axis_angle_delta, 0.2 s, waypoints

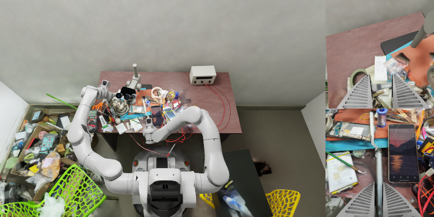R 460 98 22, 50 7 -86, 14 -99 0, 16. L 713 387 115, 51 -19 -84, -36 -93 0, 49. Camera -105 27 1388, 48 -2 -88, 0 -100 2

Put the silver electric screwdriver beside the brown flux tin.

right position: -1.6 -1.3 1.9; rotation: 0.33 0.79 -0.52 0.3; gripper: 0.4
left position: 0.0 0.0 0.0; rotation: 0.38 0.81 0.46 0.1; gripper: 4.9
